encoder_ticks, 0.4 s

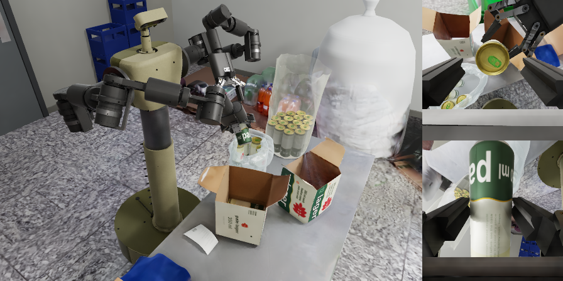R joints 14 82 145 49 -13 62 66, 477 -5 369, -9 68 -73, -78 -50 -37, 56. L joints -25 93 -24 -86 102 -95 109, 415 35 445, 56 -31 -77, -36 -93 11, 75. Camera 935 -886 982, -46 68 -56, 83 56 0
2202,2979,3698,2609,1895,2756,2796,56,1763,3109,1771,1071,3211,963,3286,75

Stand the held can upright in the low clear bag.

2250,2987,3704,2630,1903,2770,2834,41,1763,3109,1771,1071,3211,963,3286,78
